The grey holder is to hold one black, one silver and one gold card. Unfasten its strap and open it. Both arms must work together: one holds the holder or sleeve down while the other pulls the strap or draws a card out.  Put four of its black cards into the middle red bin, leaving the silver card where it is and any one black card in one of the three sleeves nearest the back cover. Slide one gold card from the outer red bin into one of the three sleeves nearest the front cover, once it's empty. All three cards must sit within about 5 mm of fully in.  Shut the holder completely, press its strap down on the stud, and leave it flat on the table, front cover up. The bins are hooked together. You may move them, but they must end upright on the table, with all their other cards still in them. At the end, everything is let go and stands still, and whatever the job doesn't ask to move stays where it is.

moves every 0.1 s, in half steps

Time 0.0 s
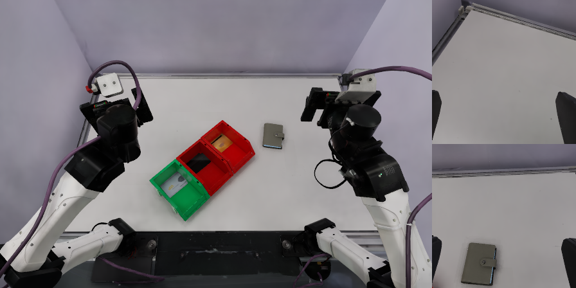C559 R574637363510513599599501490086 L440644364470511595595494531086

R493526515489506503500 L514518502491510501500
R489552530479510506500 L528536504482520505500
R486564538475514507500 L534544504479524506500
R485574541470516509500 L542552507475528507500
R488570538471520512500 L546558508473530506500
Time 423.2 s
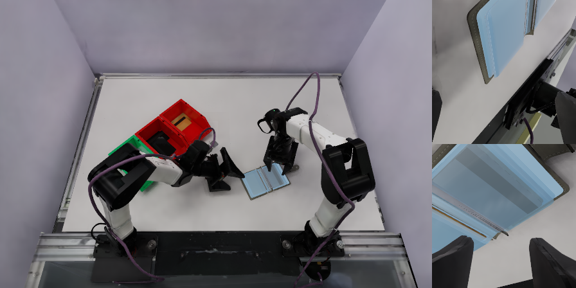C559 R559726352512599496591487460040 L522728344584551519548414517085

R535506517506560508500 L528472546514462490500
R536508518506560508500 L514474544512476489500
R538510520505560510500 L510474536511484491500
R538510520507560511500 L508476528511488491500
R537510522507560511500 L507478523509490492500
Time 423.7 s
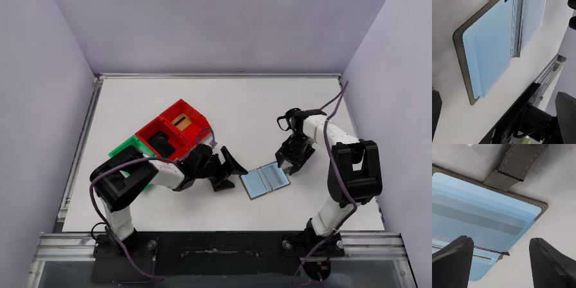C559 R568729354506600494571491430040 L524727347582549530545413520085

R533508521508556509500 L507480519509494492500
R527506521506550508500 L505484512506498495500
R521504519506544506500 L502488507
R510500514505530506500 L501494503
R509500511505526506500 L501494503
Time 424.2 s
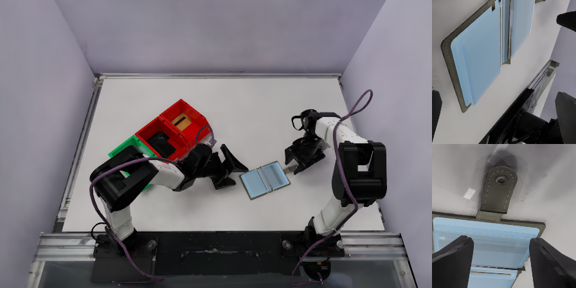C559 R573730357501600495551495414040 L525726348582547532543412519085

R507500511505522506500 L501494503
R512502510503524505500 L501494503
R513500510503524503500 L501494503
R513500510503526503500 L501496503
R510502509503522503500 L501496503
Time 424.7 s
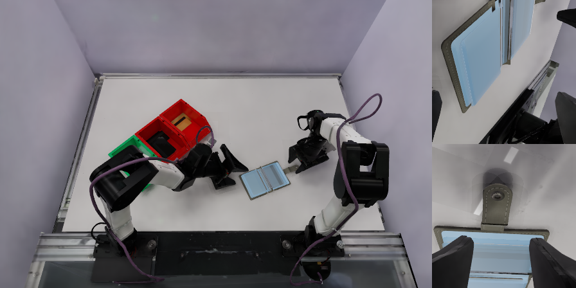C559 R576731358499600496541497409040 L525726349582547533543412519085

R505500506503516503500 L502496501
R500498506501510503500 L502494501
R496496505501506503500 L503496499
R498496506502506501500 L503496499
R498496506502506501500 L502494501
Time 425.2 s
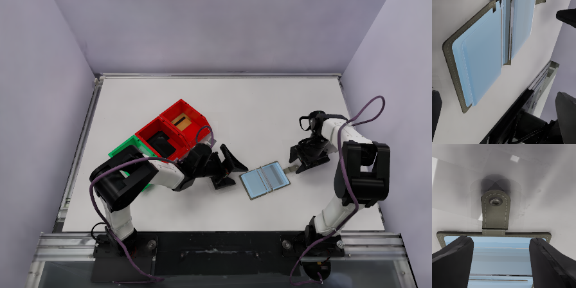C559 R577732358498600496537497407040 L524726349582547533543412519085

R498496506 L502494501
R499496504 L502494501
R499496504 L503496499
R499496504 L503496499
R499496502 L501496498
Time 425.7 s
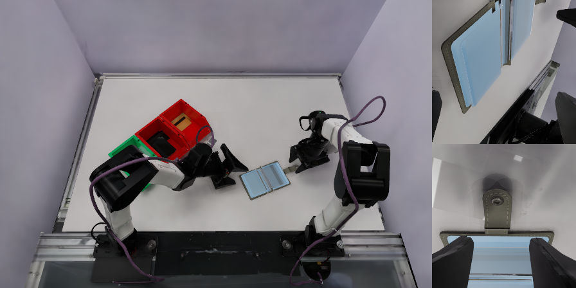C559 R576731358498600496535497406040 L525726349582547532543412518085

L501496498
hold
hold
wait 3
R499518504
R496536505
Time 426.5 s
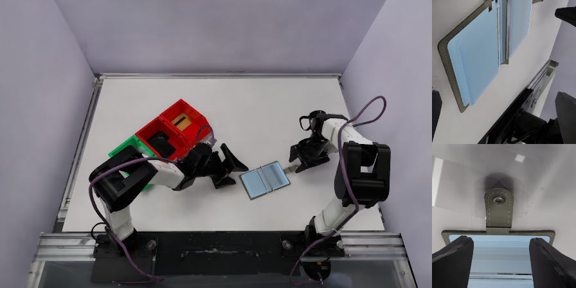C559 R576731359498600498535499406040 L525725349582546532543411518085

R496536505
R497548497
R498552493494500500500
R497548489493500502500
R497538489493500502492
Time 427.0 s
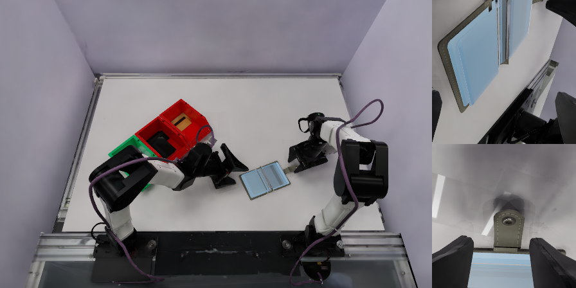C559 R576735360498600500535501406039 L525725349582546532543411518085

R499528491494500500492
R499522491494500500484
R498522487492500500484
R500520487492500500484
R499514491494500500491
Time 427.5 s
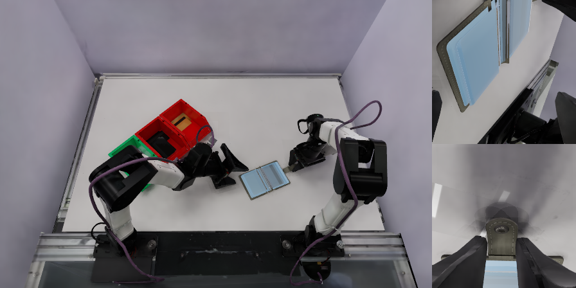C559 R576737360498600499535500406020 L525725349582546532543411518085

R499510491496500501492
R499510491496500501493
R499510491496500501493
R499508491
R499508491
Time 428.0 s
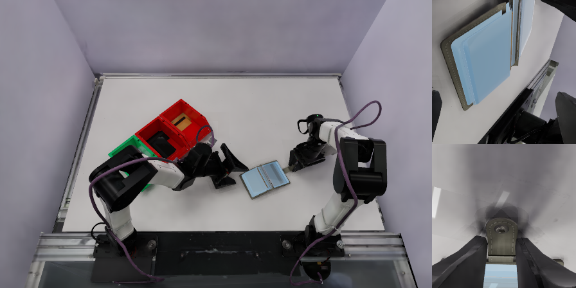C559 R576738360498600499534500406020 L525725349582546532543411518085

R499506491
R499504491
R497500491501500503490
R499496491505500504490
R499492491511500505490 L503504503
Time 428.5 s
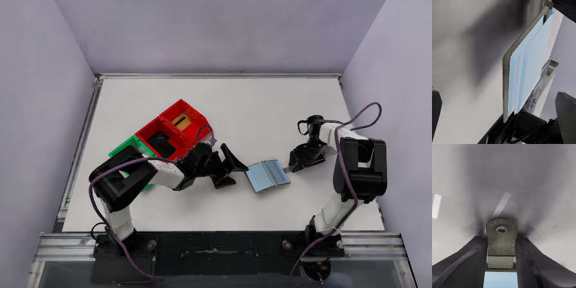C559 R577739360498600500534501406020 L525725349582546532543411518085

R499486491513500506490 L506506508
R499484491515498507490 L512510510
R498482493517498507490 L514512515
R498480493518496510490 L514512515
R497476495520496510490 L513508512
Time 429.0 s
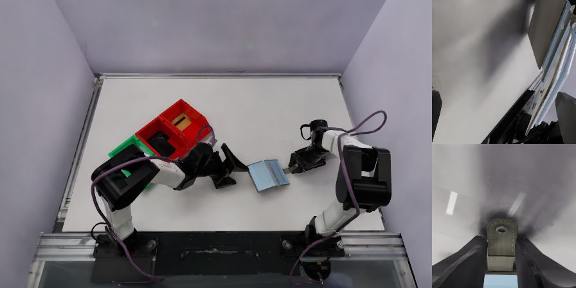C559 R576739359494599509532511406020 L525726349582547532543412519085

R499474497522494509490 L512504510
R500472500523494507490 L510502509
R499476502517492505490 L509502511
R499478502511492504490 L509504511
R499480504510490503490 L508504509
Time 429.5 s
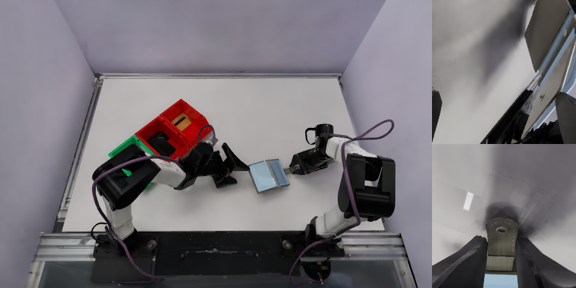C559 R577738358491598516529518406020 L526725350583546532542411518085

R499480504508490500490 L504506508
R499480504508490500490 L501508504
R499480504509492499490 L499504504
R499484504506494500490
R501488504
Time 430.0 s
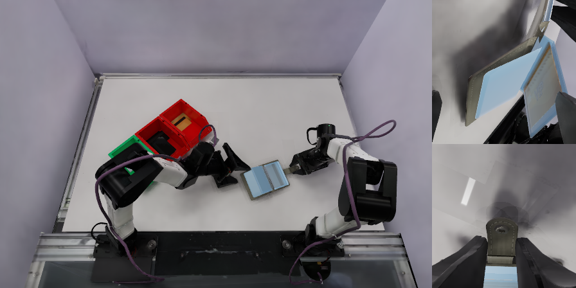C559 R576735358489598519533522408020 L527726350583546532543411518086

R504496508
R504500508
R506500508
R504500508
R504500508
R504500508
R505500506
R503500505
R503500505
R503500505
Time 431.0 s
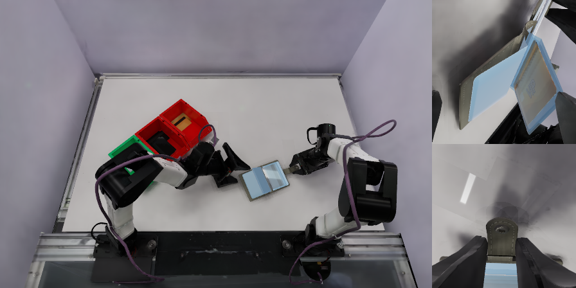C559 R576735358488598519534522408020 L527727351582546532543411518086

R503500505
R503500505
R503498505
R503498505
R503498505
R501498504
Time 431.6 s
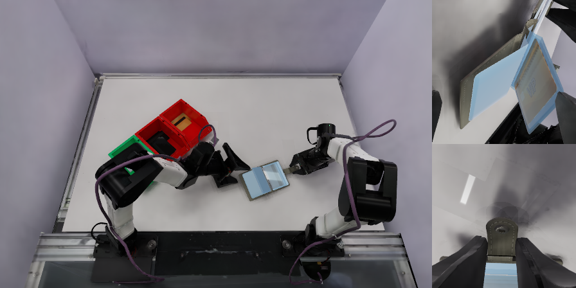C559 R576735358488598518533521408020 L527727351582547532543412518086

R503498505 L508500502
R501498504 L517500505
R503498505 L525500508
R501498504 L532502510
R503498505 L531510508
R501500504 L530516503
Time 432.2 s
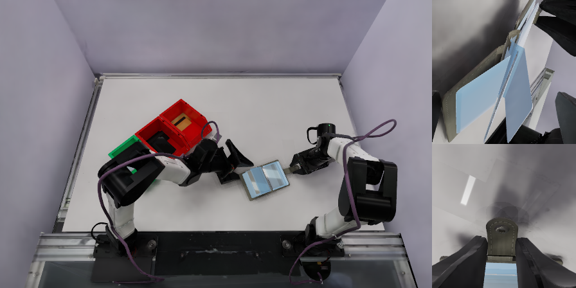C559 R576735358489598518533521408020 L530725353583545534542411517086

L534512500
L535506502
R499504504495500496490 L535498501495498503500
R499506504489500495490 L534494500494498506500
R499510502483500493490 L534490498493498510500
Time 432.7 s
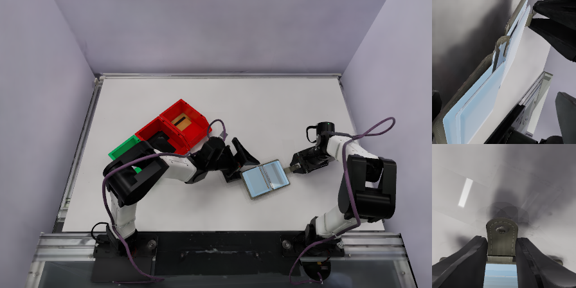C559 R576736359491598516534518408020 L535724355582547534543412517086

R496512499479500493490 L535490496491500514500
R496510492477500493490 L531490495489500515500
R497510491479500493490 L528494492488500517500
R495508488481502494490 L521500492489498515500
R496504486484502497490 L512508489491498514500
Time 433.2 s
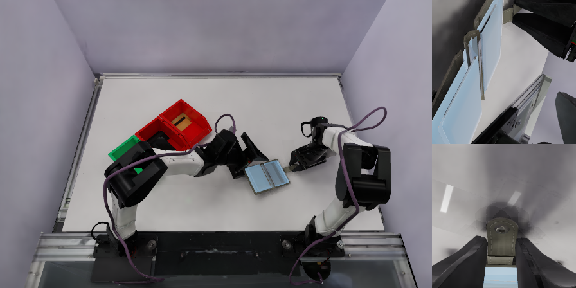C559 R577737360495600507535508407020 L541719355579552532549415519086

R496504486486502498490 L509510490492498512500
R496504486486502498490 L511510491492500512500
R496506486485502495490 L518502495492500512500
R496506486485502495490 L523500494493500510500
R496506486486502498490 L519508493493500510500
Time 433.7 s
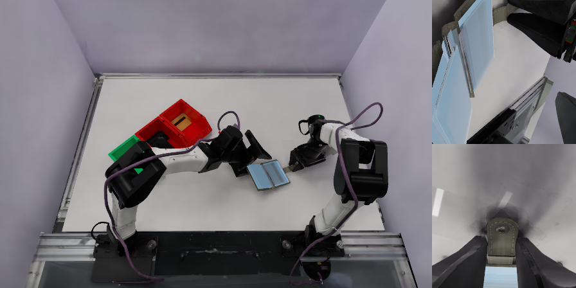C559 R577738361497600501535502406020 L543716356576557531553418521086

R496504486488502498490 L509522490493500510500
R495502484492502500490 L505526489493500508500
R495500484492500500490 L505524491494500506500
R495502484494500500490 L507520492494500505500
R496502486494502500490 L509516492
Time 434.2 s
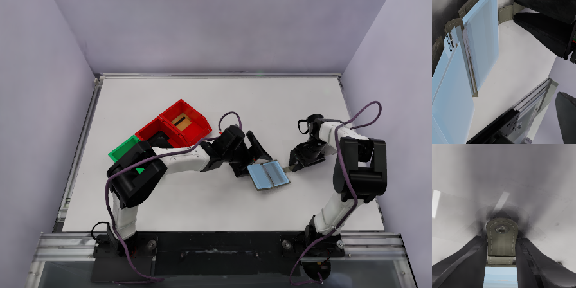C559 R577738361498600499535500406020 L544718355574560530556420523086

R495502488 L508514494
R495502488 L506508495
R495502488
R495502488
R495502488
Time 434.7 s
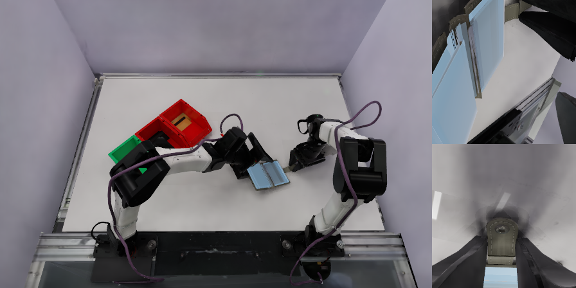C559 R577738361499600499534500406020 L544720354573561529557421524086

R497502489
R497502491
R497502491
R497502491
R497502491
R497502491
R497502491
R497502491
R497502491
R497502491
R499502491 L510496501502500492500
R499502491 L523494501505500489500
R499502491 L533490502507500483500
R499502491 L539490502508500481500
R500502494 L543486503508500480500
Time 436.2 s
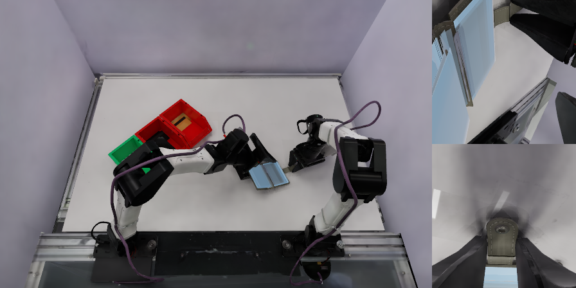C559 R576738360498600498534499406020 L548720354576558530553419523086

R501502496 L544480507508500480500
L535478509507500483500
L536474511509500484500
L540468514509500484500
L546468514510500482500
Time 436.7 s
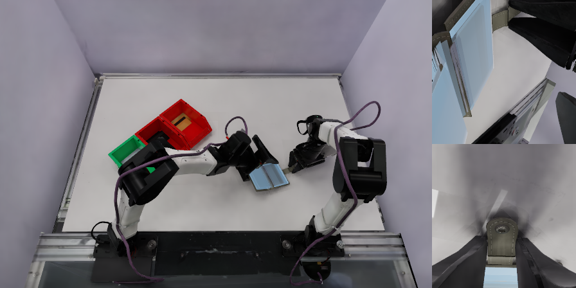C559 R576738359498600497534498406020 L550722354576558529553419523086

L545464516510500482500
L551460518513498479500
L557450520513498477500
L562442522517500474500
L567434521517500472500
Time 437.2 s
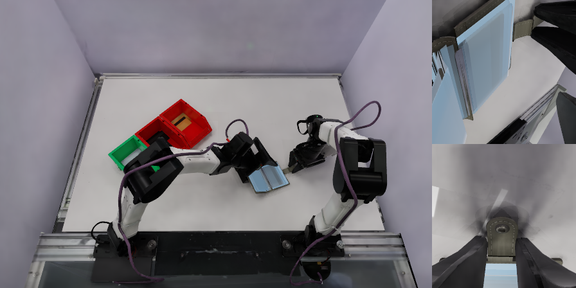C559 R576738359498600497534498406020 L550727354573563527557422526087

R501504503 L567426521520500469500
R501504503 L565418520521500467500
R501504503 L565416520521500465500
R501504503 L564416522521500465500
R501504503 L565416520521500465500
R501504503 L565416520521500465500
R501504503 L562416522521500465500
R501504503 L562416522521500465500
R501504503 L563416520521500465500
R501504503 L563416520521500465500
R501504503 L562416522521500465500
R501504503 L562416522521500465500
R501504503 L562416522521500465500
R501504503 L500500500500500500500
R501504503
R501504503
R501504503 L504498499
R501504503 L504498499
R501504503 L489486496503500499500
R501504503 L475474492504500499500
R501504503 L462464488506500500500
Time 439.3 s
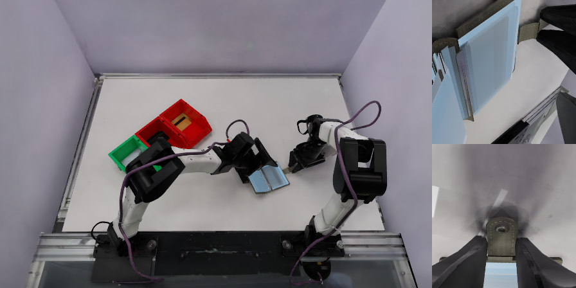C559 R576738359498600497534498406020 L550728354572564526559424527087

R501504503 L448454484508500500500
R501504503 L454446488508500500500
R501504503 L463448491508502500500
L484464497507502504500
R501500504 L494482500504502508500
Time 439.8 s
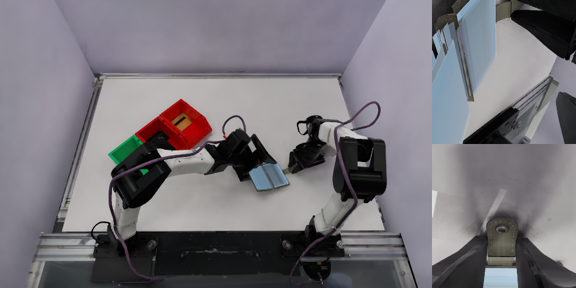C559 R576738359498600496534497406020 L547719352573562529557421525087

R501498504 L501488503502502507500
R501498504 L502484507
R501496504 L504492508
R501496504 L505502506
R501496504 L509504505
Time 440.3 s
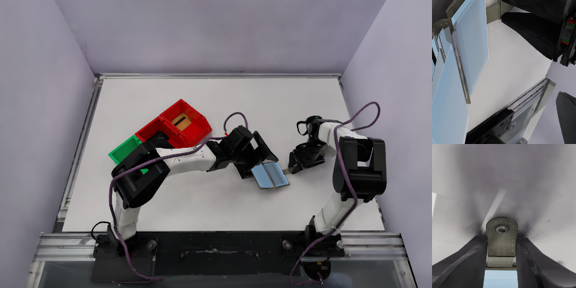C559 R576739359498600496534497406020 L548716353573562529557422525087

R501496504 L512504508
R500496506 L513504506
R500496506 L511502504
R500494506 L506502502
R500496506
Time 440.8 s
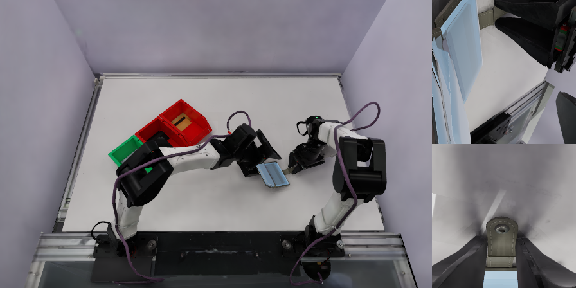C559 R576739359498600496534497406020 L551716355572563530558422525087

R500496506 L498504499
R501496504 L498506499
R500496506 L498504499
R500496506 L498504499
R501496504 L498504499
R501496504 L498504499
R501496504 L498504499
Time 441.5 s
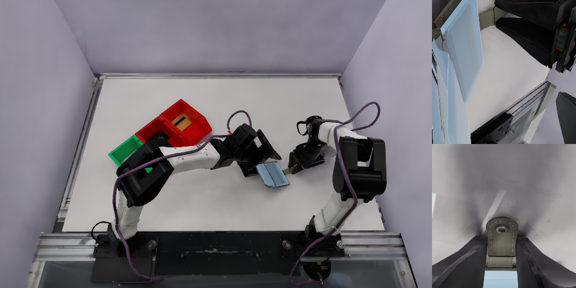C559 R576739359498600496534497406020 L551716355572563529558422524087

R501496504
R501496504
R501496504
R501496504
R501496504
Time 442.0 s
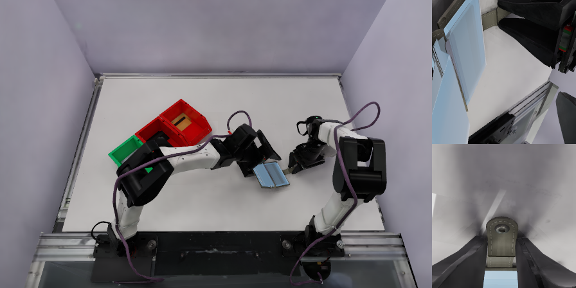C559 R576739359498600496534497406020 L550717355572563529559423523087

R501496504
R501496504
R501496504 L493504496500500500495
R501496504 L487510494500500500495
R501496504 L480516492500500500490
R501496504 L472520489500500500490
R501496504 L466524487500500500490
